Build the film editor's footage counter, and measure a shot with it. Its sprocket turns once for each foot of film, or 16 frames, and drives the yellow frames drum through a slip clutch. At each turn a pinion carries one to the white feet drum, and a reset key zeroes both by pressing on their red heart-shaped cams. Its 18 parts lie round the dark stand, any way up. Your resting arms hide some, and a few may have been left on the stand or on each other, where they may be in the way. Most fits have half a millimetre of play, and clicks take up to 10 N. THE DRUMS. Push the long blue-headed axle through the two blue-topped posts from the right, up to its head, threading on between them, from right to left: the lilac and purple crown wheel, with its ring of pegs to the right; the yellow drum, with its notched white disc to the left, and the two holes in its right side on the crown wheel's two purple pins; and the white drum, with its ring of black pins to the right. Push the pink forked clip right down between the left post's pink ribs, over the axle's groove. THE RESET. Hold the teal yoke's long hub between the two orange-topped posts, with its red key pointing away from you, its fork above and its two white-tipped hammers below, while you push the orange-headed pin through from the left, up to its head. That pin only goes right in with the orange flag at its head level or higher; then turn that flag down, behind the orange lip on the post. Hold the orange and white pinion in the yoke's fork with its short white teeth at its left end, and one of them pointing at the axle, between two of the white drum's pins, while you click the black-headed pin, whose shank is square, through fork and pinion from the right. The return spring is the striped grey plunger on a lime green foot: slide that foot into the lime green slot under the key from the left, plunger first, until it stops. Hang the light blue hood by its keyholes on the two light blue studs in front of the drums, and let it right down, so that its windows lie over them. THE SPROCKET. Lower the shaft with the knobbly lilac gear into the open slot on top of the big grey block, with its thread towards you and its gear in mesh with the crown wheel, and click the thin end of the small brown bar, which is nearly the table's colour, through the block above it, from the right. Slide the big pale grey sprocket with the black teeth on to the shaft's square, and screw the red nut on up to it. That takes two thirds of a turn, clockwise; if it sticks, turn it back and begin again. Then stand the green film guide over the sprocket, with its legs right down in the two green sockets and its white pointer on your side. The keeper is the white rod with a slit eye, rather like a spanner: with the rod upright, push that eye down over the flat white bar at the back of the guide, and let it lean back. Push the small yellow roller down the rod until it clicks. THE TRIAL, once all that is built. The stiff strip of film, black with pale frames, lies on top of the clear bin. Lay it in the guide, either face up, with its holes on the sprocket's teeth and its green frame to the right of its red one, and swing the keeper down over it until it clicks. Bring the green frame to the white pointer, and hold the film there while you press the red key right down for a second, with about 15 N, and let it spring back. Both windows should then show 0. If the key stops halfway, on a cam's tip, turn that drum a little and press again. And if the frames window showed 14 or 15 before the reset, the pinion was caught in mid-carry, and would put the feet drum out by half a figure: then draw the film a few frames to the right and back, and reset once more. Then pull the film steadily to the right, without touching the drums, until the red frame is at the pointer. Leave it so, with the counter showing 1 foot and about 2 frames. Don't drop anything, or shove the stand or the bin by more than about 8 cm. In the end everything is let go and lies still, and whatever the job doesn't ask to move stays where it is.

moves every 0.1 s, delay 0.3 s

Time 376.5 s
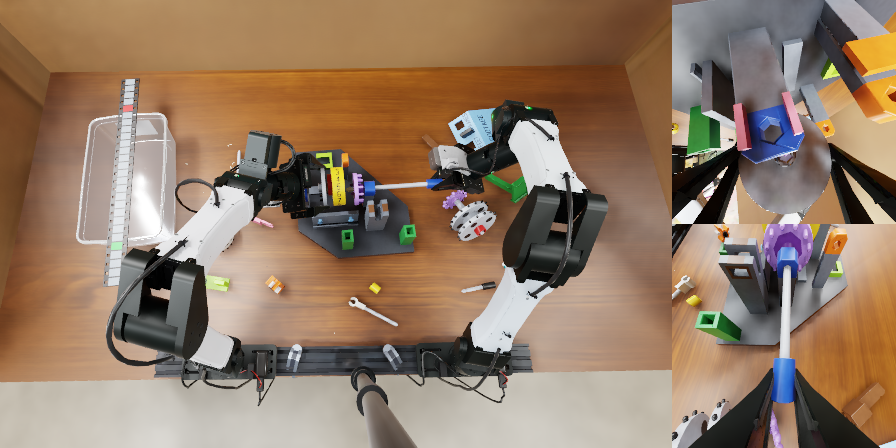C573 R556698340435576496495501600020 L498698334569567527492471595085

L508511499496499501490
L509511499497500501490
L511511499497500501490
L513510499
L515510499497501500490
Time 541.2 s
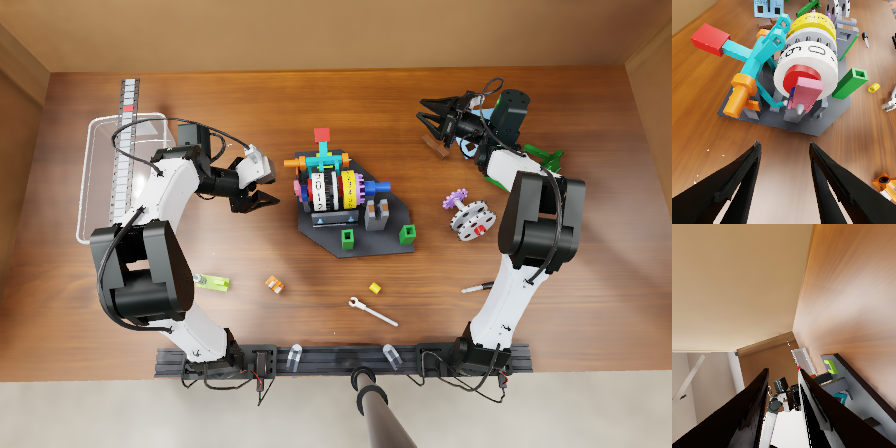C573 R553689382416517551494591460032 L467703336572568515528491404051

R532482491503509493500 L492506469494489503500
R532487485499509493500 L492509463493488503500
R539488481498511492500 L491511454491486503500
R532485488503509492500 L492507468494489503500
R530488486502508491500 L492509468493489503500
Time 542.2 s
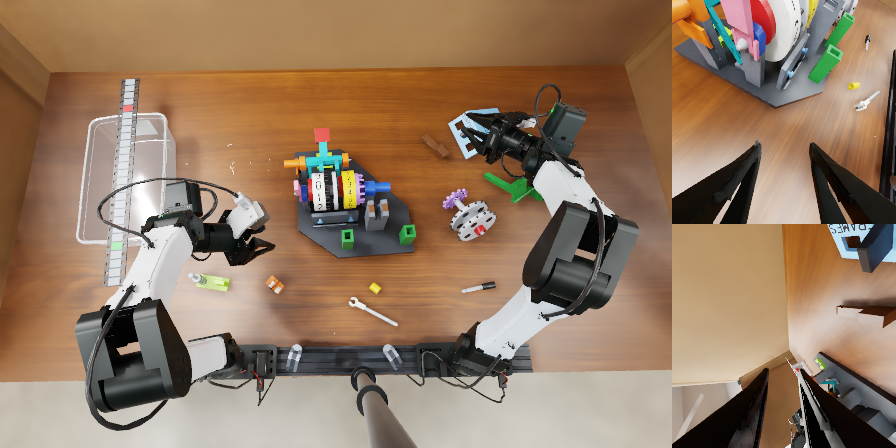C573 R577686368432535565490583445032 L462708309565573521552477418051

R529507471494508489500 L493514456492489503500
R531508470494507488500 L493514459493490503500
R528510468493506487500 L494514463493490503500
R526512468493505487500 L494513467494491503500
R523514467492504487500 L495512472495493503500
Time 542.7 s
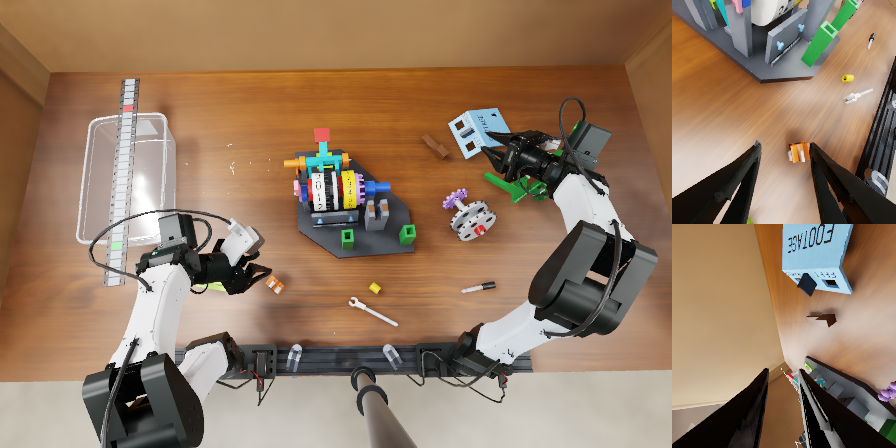C573 R588688358443548567490576436032 L460710294561575523563472427051

R521515466491503488500 L495512478497494504500
R520516466491502488500 L495512481497495503500
R518517465490500489500 L497510485498496503500
R516518463489499489500 L498509489498498502500
R514517464489498489500 L499509491
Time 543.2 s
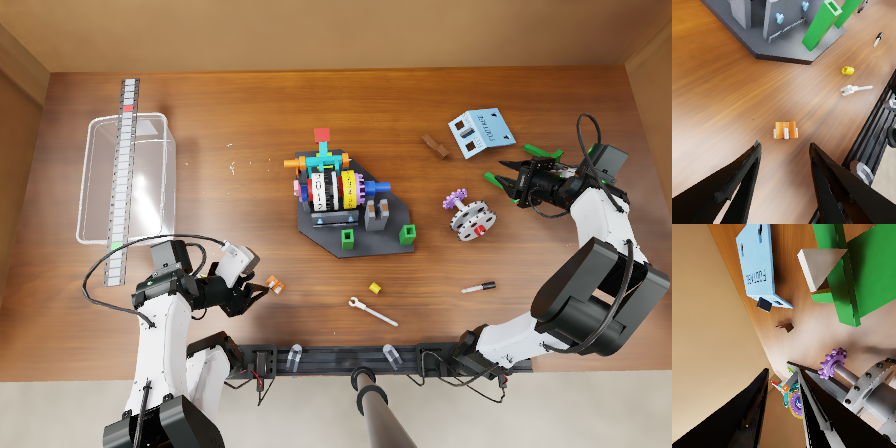C573 R595695343453564560491564424032 L458712285558577526571469436051

R512517462488497490500 L499509491497500502500
R511516461488496491500 L500509491497500502500
R510515462488496492500 L500509491497500502500
R509514461488495493500 L500507493
R507514459487494493500 L500504496
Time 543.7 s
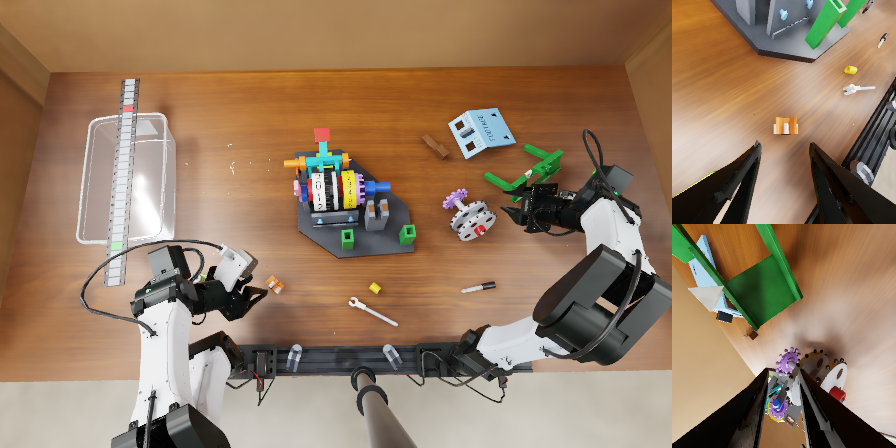C573 R599703326457579544495546411032 L458712283556578527572469438051

R506512462488493494500 L500502498
R504511461487492495500
R503510458486491496500
R502509462487492497500
R502508463488491498500
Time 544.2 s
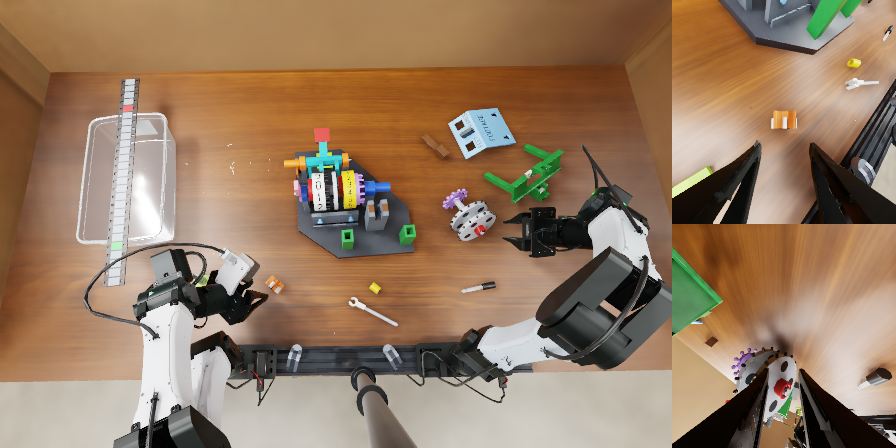C573 R600709311458587524501527404032 L457714282555579526573470439051

R501507464488491500500
R500507466489491500500
R500507474492493500500
R499506477493493501500
R499505479493494502500
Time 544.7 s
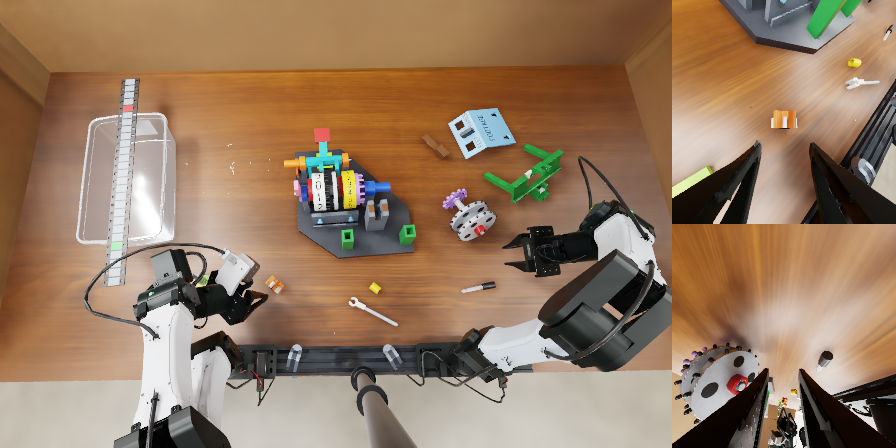C573 R599710299456590507508511401032 L457714281555579526573470439051

R499504481493495502500
R499505483494496502500
R499505484494496502500
R499505486495497502500
R499504487495497502500
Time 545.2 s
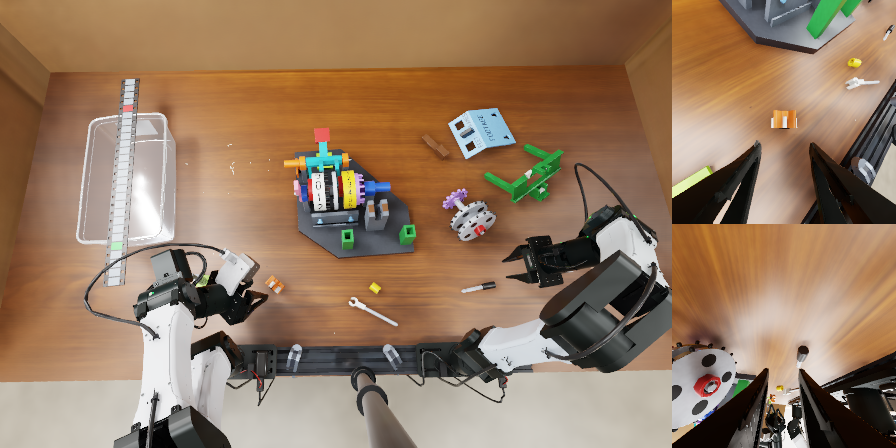C573 R599710292455589497514504401032 L457714281555579526573470439051

R498504486495497503500
R498504486495497503500
R498504488496498503500
R499504491496498502500
R499504493497498502500
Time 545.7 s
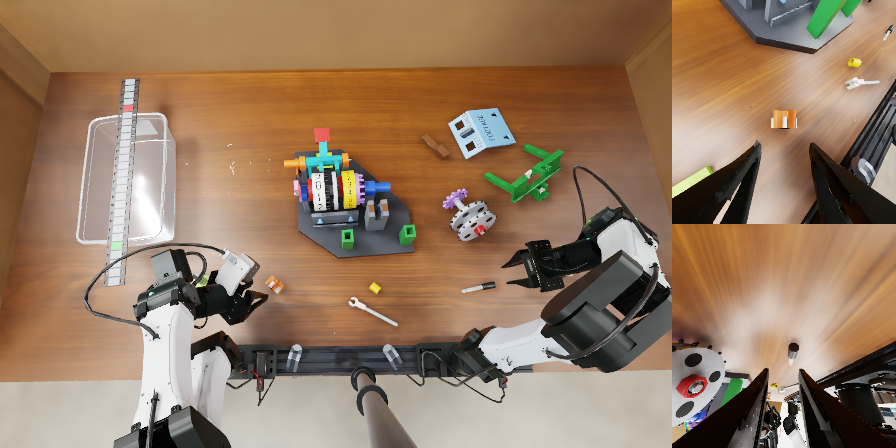C573 R599710289454588492517500401032 L457714281555579526573470439051

R499504494497499502500
R499503494498499502500
R499503495
R499503496
R499502497
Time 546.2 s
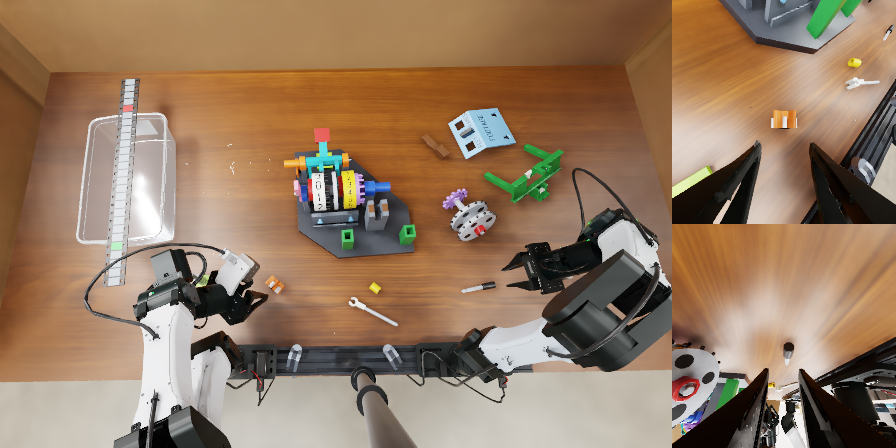C573 R599711288453588490518499402032 L457714281555579526573470439051

R499501498
hold
hold
hold
R494505499500501497468 L502504505501499500500
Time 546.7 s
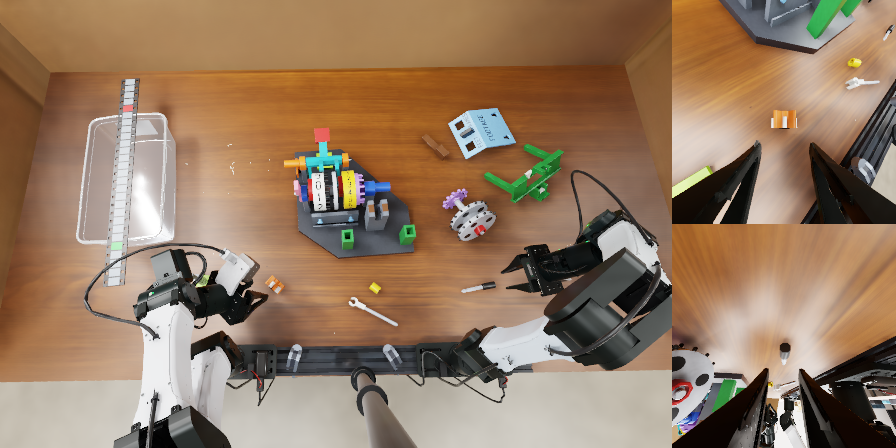C573 R598712287452587489518498402032 L457714281555579526573470439051

R488509498501501494468 L505509509502497501500
R482511497502502492490 L509512509501497500500
R480507498503502490500 L511513506499497499500
R484505499503502491500 L511514504497497499500
R488505500502502493500 L510514502497497499500
R494506503502502495500 L508513500496498500500
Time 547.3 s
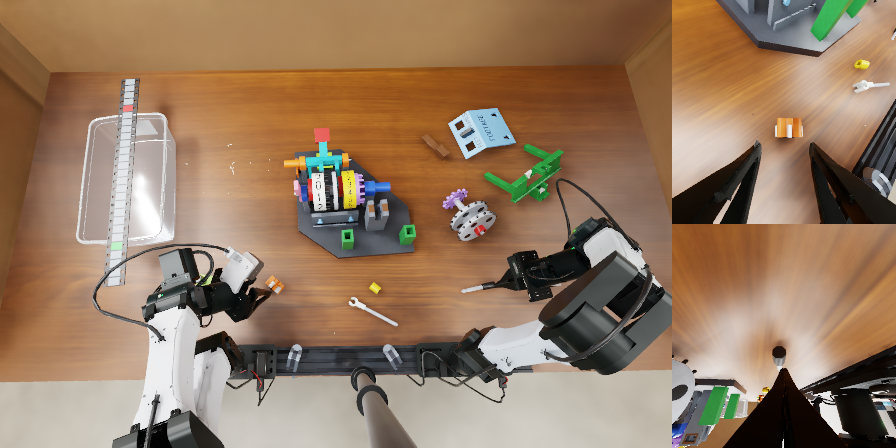C573 R592716284455589489519497402000 L460717285554579530574473438051

R498507504501501496500 L506512499495498500500
R500503507502501497500 L505510499496499501500
R499500509 L505510498496499501500
R499499510 L503507499497499501500
R499499512 L500505499
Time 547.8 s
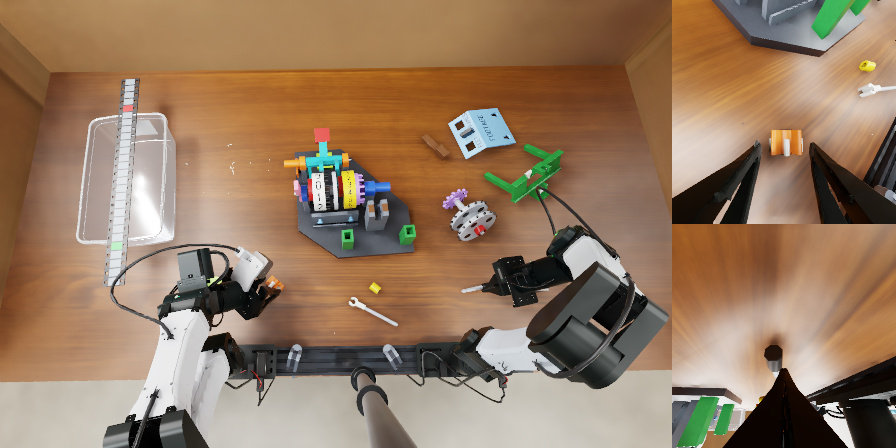C573 R589719282459590489518496402000 L463721285555578529573471439051

R500500513 L499503500
R501500514 L499503501
R502499513 L499503501
R503498512502501498500 L499502501
R503493511
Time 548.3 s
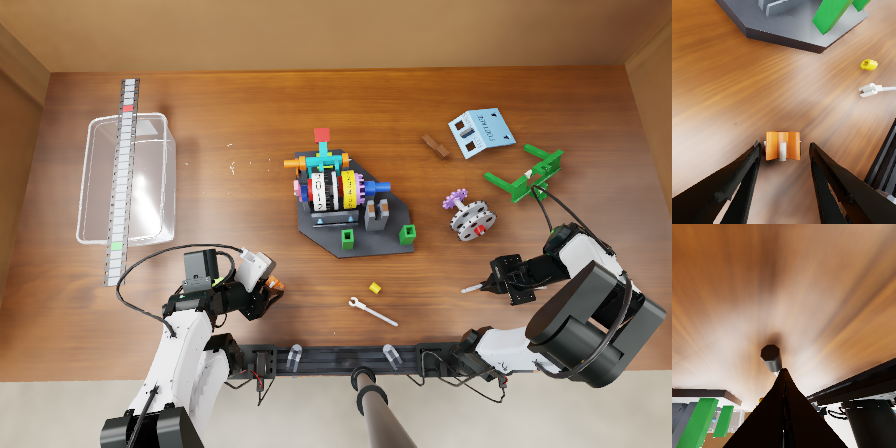C573 R588719283459590488519495402000 L464723285555578528574469440051

R502489510502501498500
R502486510
R505485512503501497500
R507485514505501496500
R508484514506501496500
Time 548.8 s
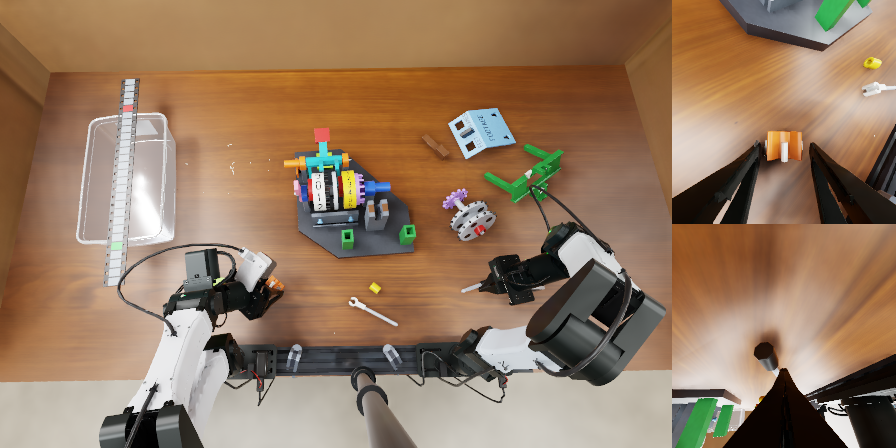C573 R587719282458590486518493402000 L464724285554579527574470440051

R508484513506501495500
R508485513506501495500
R507488513506501495500
R507490513505501496500
R507491512505501496500
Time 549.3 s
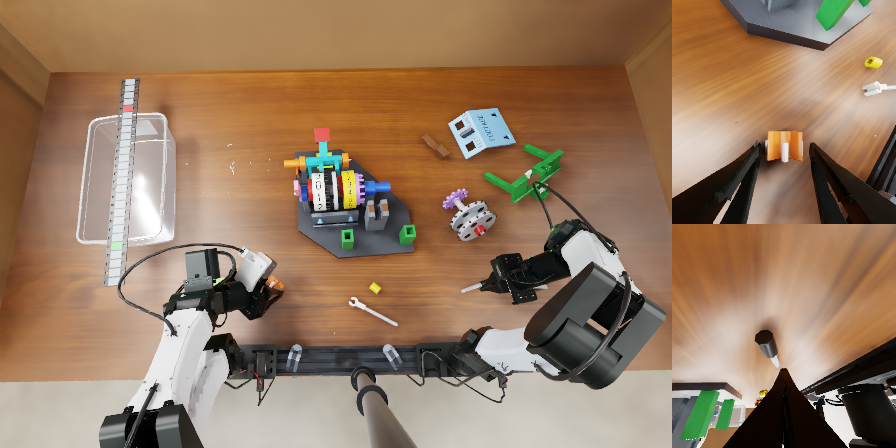C573 R587715282458589485518493402000 L464724285554580527574470440051

R507492512505501496500
R506492512505500496500
R506492512505501496500
R505494510504501497500
R503496506
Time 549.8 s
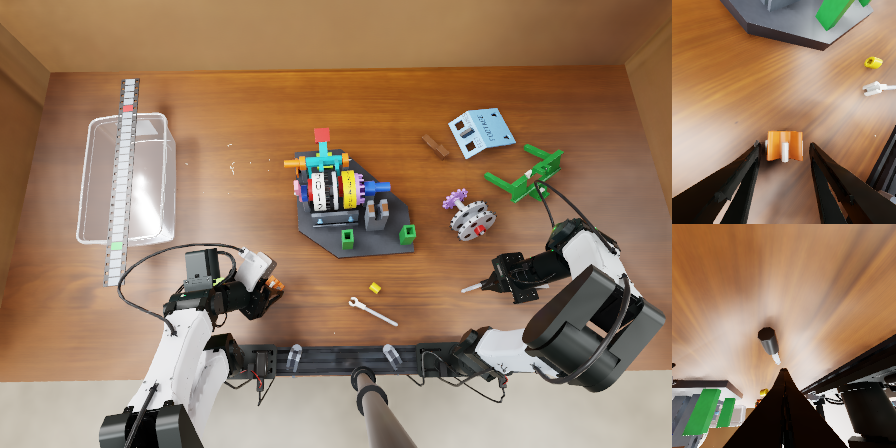C573 R587715283458590486518493402000 L464724285554580527574470440051

R501498504
R500499502
hold
hold
hold
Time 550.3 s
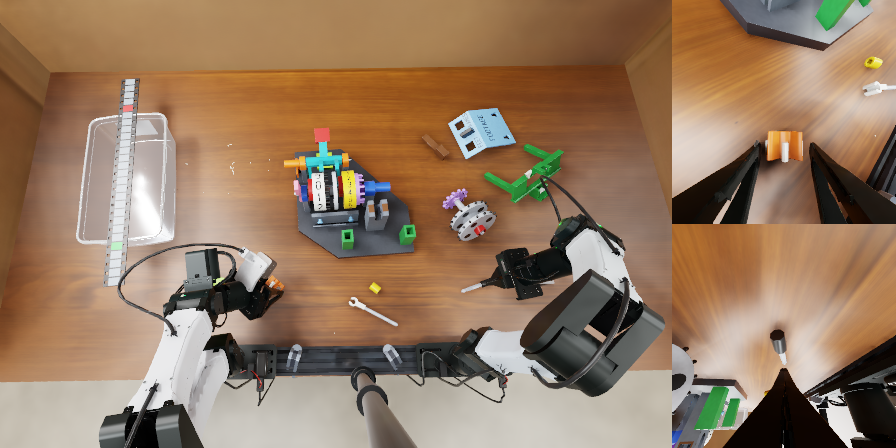C573 R589713285461591490517496402000 L464724285554580527574470440051

R499500501500500500528
R499500501500500500528
R504502502501495501517 L500499501
R510504504501490501500 L499499502
R514509506500488502500 L499499502
R514515504498487503500 L499499503
R509514500498489502500 L499498503
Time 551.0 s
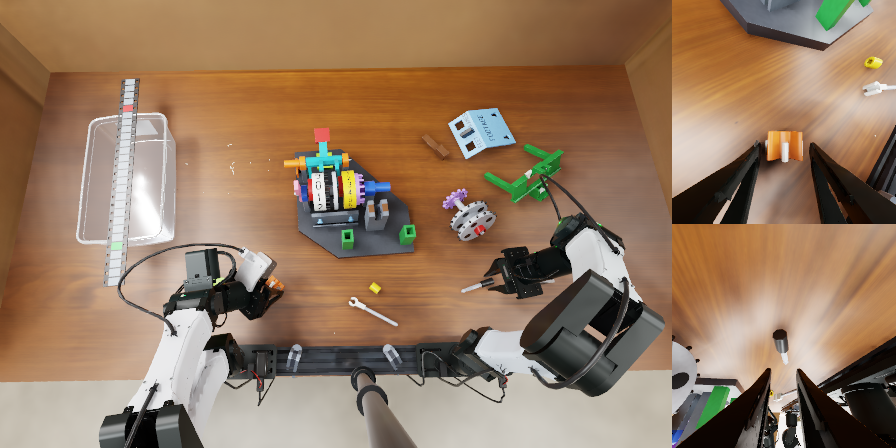C573 R589712286461592490518497402027 L464724285554580527574470440051

R504514497499493501500 L499498503
R501515497499495500500 L499497503
R499517495498497500500 L499497503
R496518492497497501500 L499497503
R494516489496498502500 L499498502
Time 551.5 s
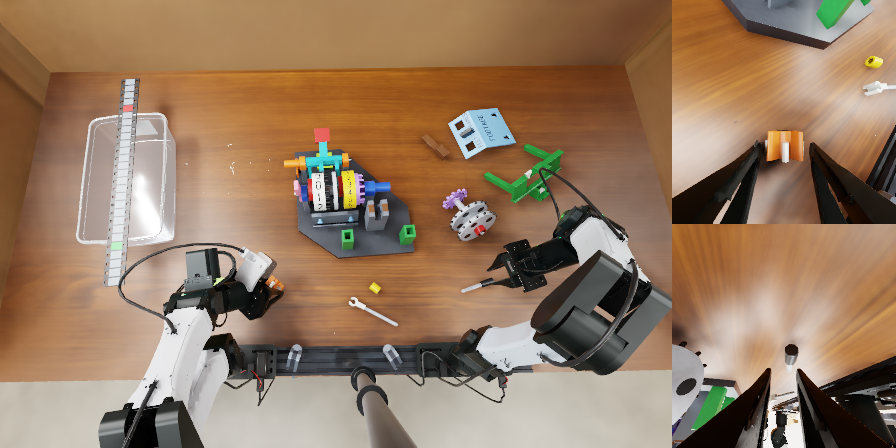C573 R593715290461591489528500404027 L464724284554580526574469441051

R491516487494498503500
R491516486494498503500
R490517485494497503500
R491515486494498503500
R492513486494498503500
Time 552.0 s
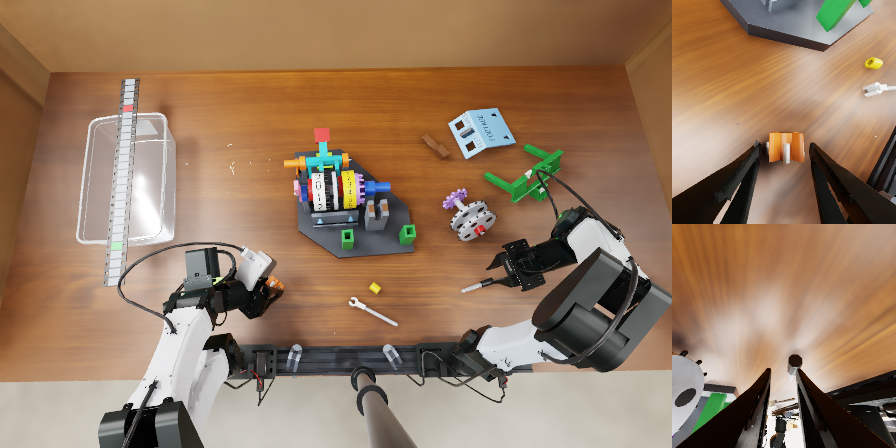C573 R593718291462592489529501404027 L464724285554580527574470440051

R492513486494498503500
R492513485494498503500
R492513485494498503500
R492513485494498503500
R492513486494498503500
R491513486494498503500
R491512486494498503500
R491512486494498503500
R491512486494498503500
R491512486494498503500
R491512486494498503500
R491512486494498503500
R491512486494498503473 L500500500501501500460
R491512486494498503473 L500500500500501500460
R492512491497499503492 L500500500500501500464
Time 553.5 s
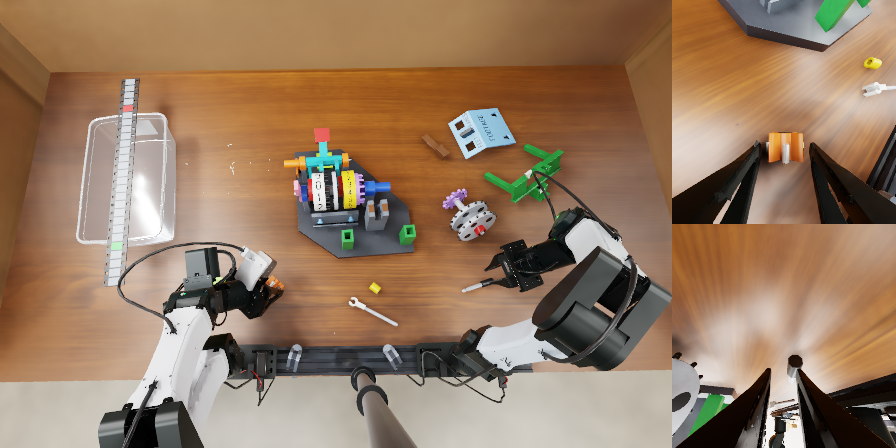C573 R592718291462592489529501404027 L464723285554579527574470440051

R492512493498499503500 L500500500500500500464
R492512493498499503500 L500501500500500500464
R492512493497499503500
R492512493497499503500
R492512493498499503500
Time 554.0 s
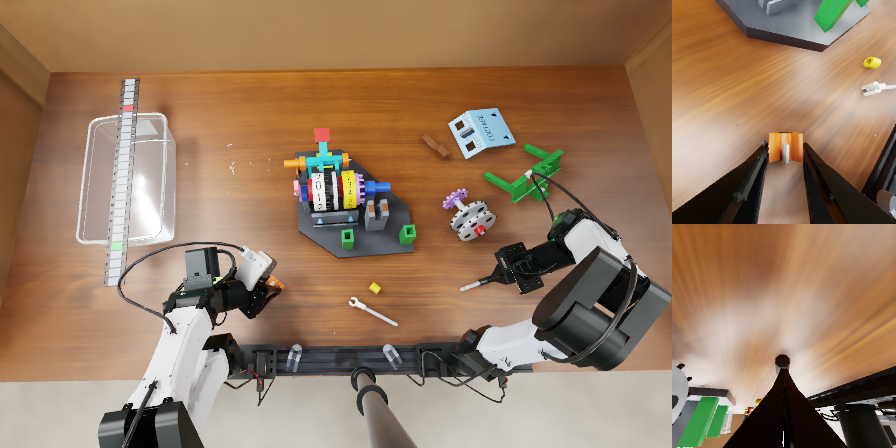C573 R592718289462591486530497405000 L464723285554579527573471439037

R492512493498499503500
R492512493497499503500
R492512493497499503500
R492512493498499503500
R492512493498499503500
R492512493497499503500
R492512493497499503500
R492512493497499503500
R492512493497499503500
R492512493497499503500
R492512493497499503500
R495503495497499504500
R498494496496499504500
R503491499497499503500
R509490504500499501500
R510493506
R507497502
R505499500
R505499500
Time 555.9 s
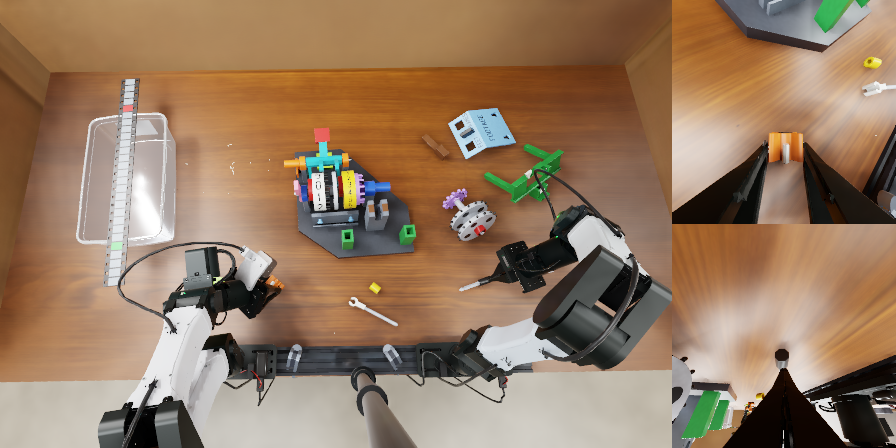C573 R592716289461591484531496405000 L464723285554579527573471439037

R505499500
R505499500
R504500500
R502500499
hold
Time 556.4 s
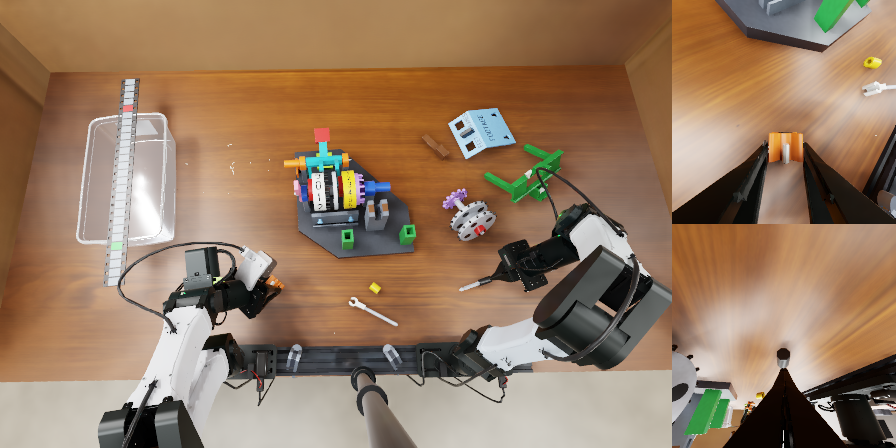C573 R593715289461591484531497405000 L464723285554579527573471439037

hold
R501500500500501500534
R500500500500501500534
R500501500500500500520
hold
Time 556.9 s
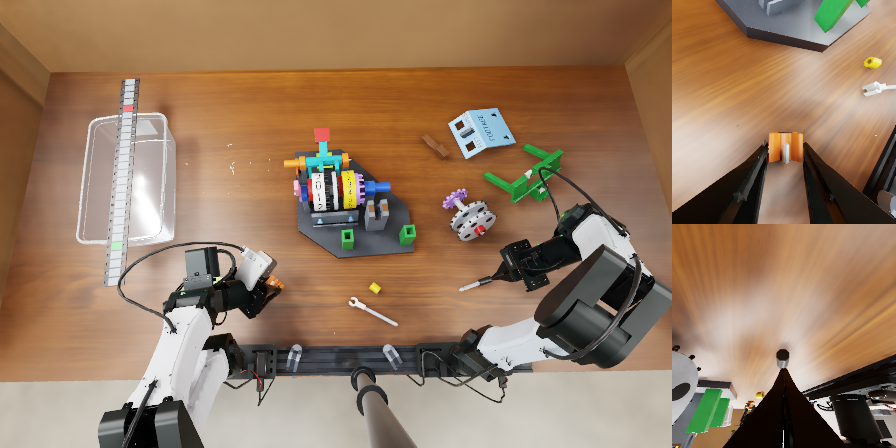C573 R593715289460590484531497405014 L464723285554579527573471439037

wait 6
R497504501500500501500
R494508501500500502500
R494508501
R493509498
R491510497
R489511495
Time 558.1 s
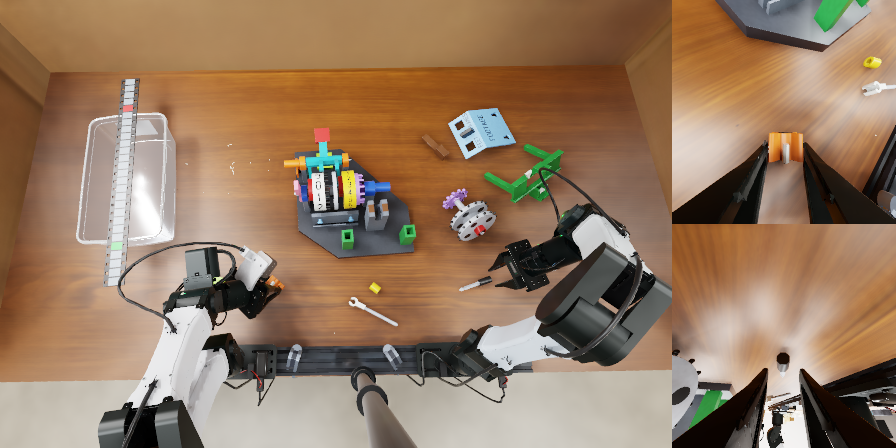C573 R594717290460590484531497405033 L464723285555579527573470439037

R488508495498500503500
R488508495498500503500
R487508495498500503500
R486509493498500503500
R488507494498501503500
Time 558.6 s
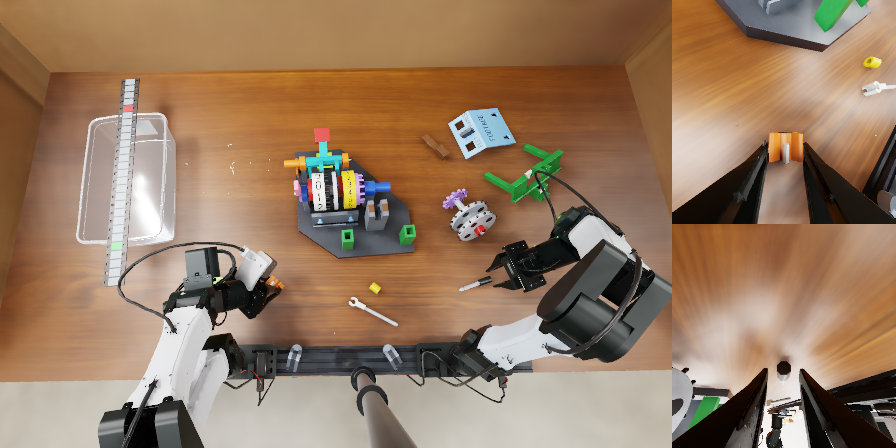C573 R594719290461591484532497405033 L464723285555579527573470439037

R490505495498501503500
R491503496
R492503497
R492503497
R492502497
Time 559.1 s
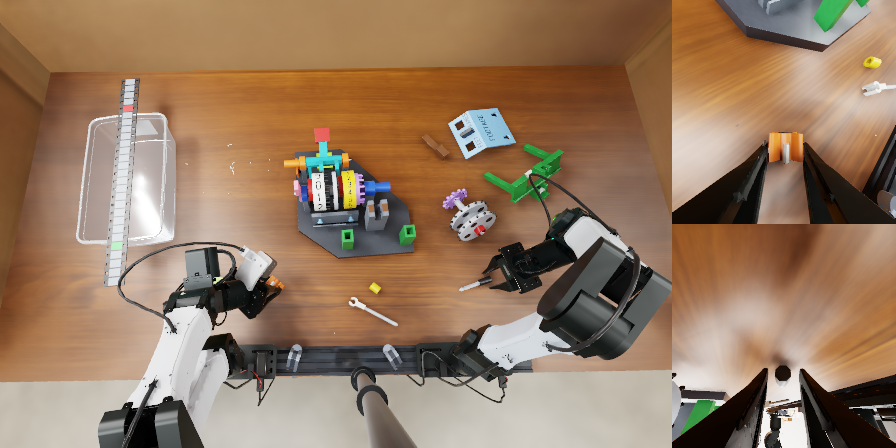C573 R592721289460590483532497405033 L464723285555579527573470439037

R493502497
R495501499
R498501499
R499500500
hold
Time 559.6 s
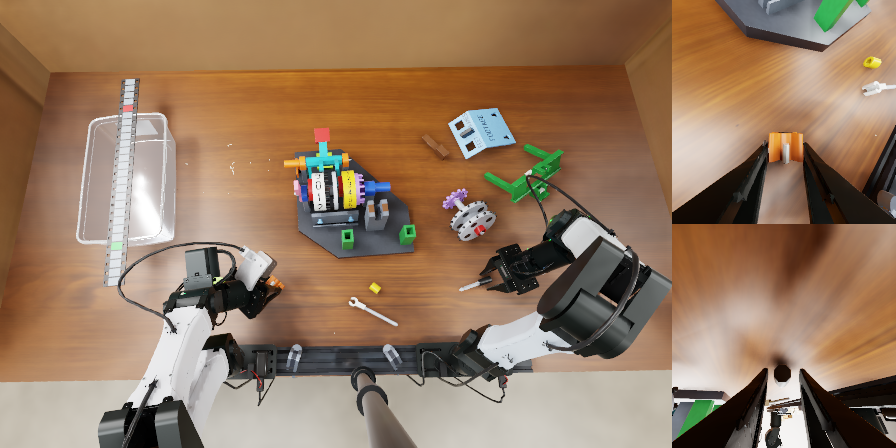C573 R590722288458589482532496405033 L464723285555579527573470439037

R500500500500500499467
R500500500500500499467
R501500500500500499487
R501500500500500500487
R501500500500500500487
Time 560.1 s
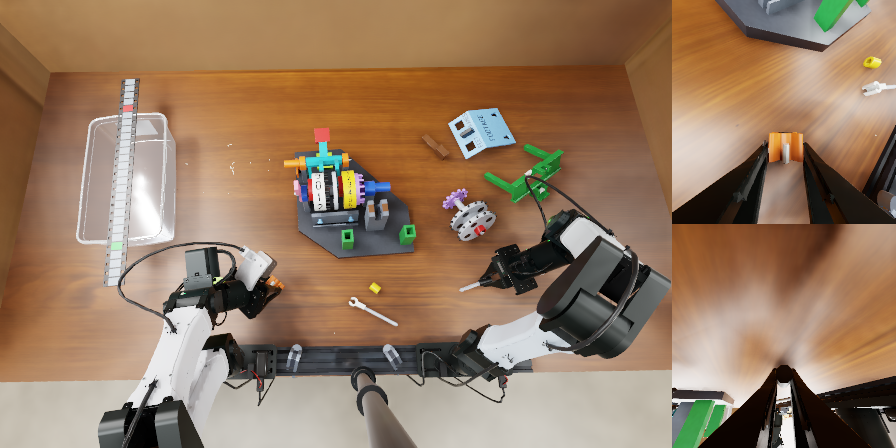C573 R590722288458589483531496405014 L464723285555579527573470439037

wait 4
R499487498 L500492497498500500490
R497475497498500501490 L501484495497499499490
R500464508500501498490 L501471505501501501490
R508460527506502493490 L501459522508503503490
R510457545510503490490 L507449545517508506490
R507455553511504490490 L515448553519513508490
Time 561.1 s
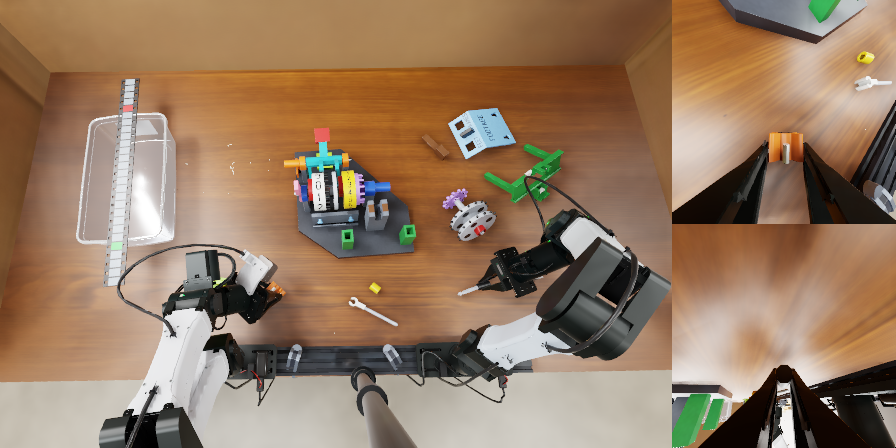C573 R588717285454586478531492405014 L465722280556580521573465442037

R499452557511505491490 L519449556519515509490
R493449556512506492490 L520451556518516510490
R485447553512506494490 L521453557519517510490
R481446551512507496490 L523454558521518510490
R478451543510507499490 L521460552520517509490
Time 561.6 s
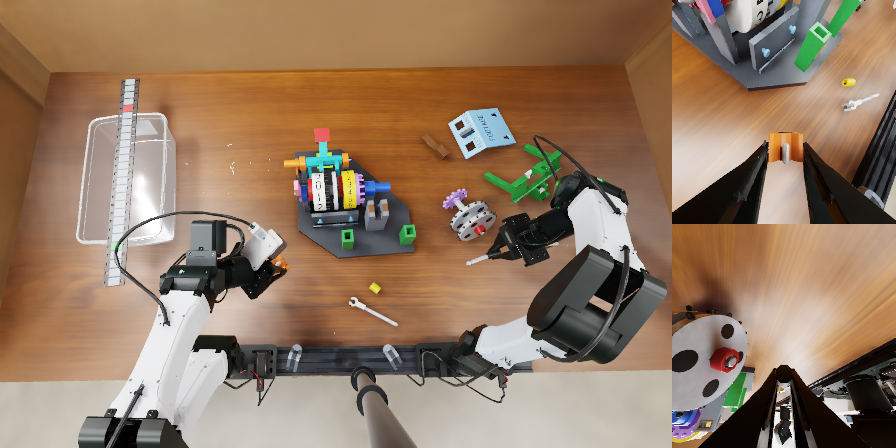C573 R590703303465593487531498405014 L470706296554580527564481426037

R478457536509507500490 L518465546519516509490
R477463530507507502490 L517469542517515508490
R484474521504505502490 L512475531514511506490
R482476520503505503490 L513476530514511506490
R477476522503505504490 L515475533514512506490
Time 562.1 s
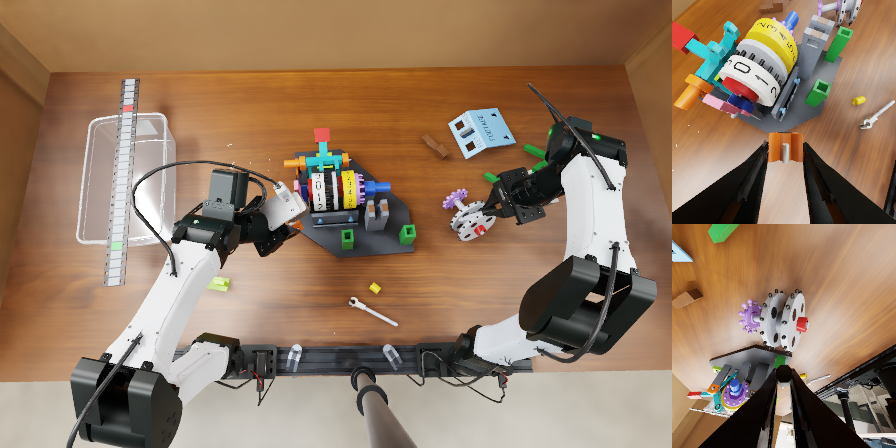C573 R581684321469595502527511404014 L479693317552580530547503412037

R471472526504504505490 L519473539516514506490
R478477519503504504490 L514477530513511505490
R476480519502504505490 L514479529513511505490
R472482520501505506490 L516478532514512506490
R465480524501504508490 L519477537515513506490
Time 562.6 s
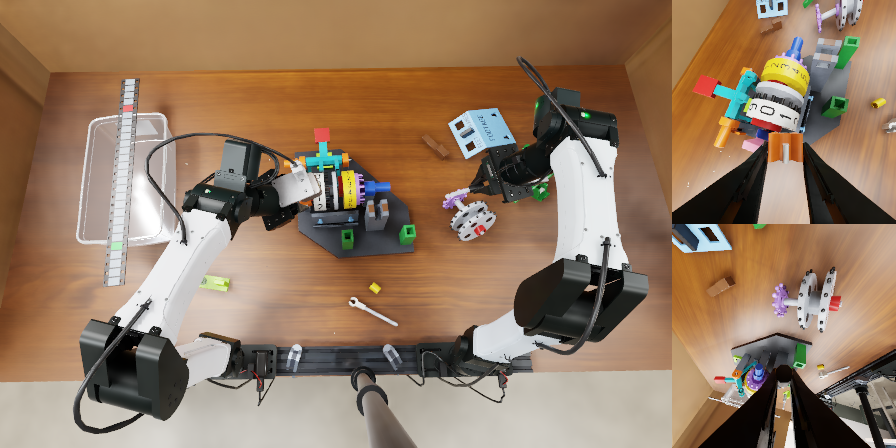C573 R573677329467594507524516404014 L483688328552579532535515408037

R473483517501504507490 L515480528512510505490
R472488516499505507490 L514481525512510505490
R468491518497505507490 L514481526512510505490
R460493521496505508490 L516481530512511505490
R470494515497504507490 L513484522509508504490
